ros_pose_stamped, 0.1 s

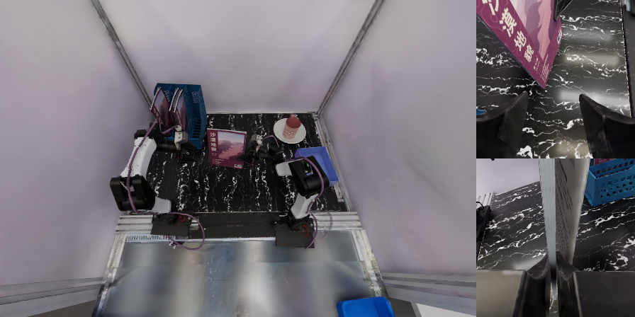R 300 -17 152, 14 99 -3, 97 -14 -22, 4. L 259 197 230, 17 -91 -38, -98 -18 0, 65. Camera -189 -31 975, 50 2 -86, 5 -100 1
right_pose: {position: {x: 0.3001, y: -0.0170, z: 0.1518}, orientation: {x: -0.590, y: -0.409, z: -0.473, w: 0.511}}
right_gripper: {position: 0.0044}
left_pose: {position: {x: 0.2591, y: 0.1970, z: 0.2303}, orientation: {x: 0.637, y: -0.531, z: 0.429, w: 0.358}}
left_gripper: {position: 0.0652}

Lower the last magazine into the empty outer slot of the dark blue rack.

right_pose: {position: {x: 0.2850, y: -0.0081, z: 0.1449}, orientation: {x: -0.529, y: -0.486, z: -0.502, w: 0.482}}
right_gripper: {position: 0.0000}
left_pose: {position: {x: 0.2617, y: 0.1972, z: 0.2305}, orientation: {x: 0.635, y: -0.533, z: 0.431, w: 0.357}}
left_gripper: {position: 0.0644}
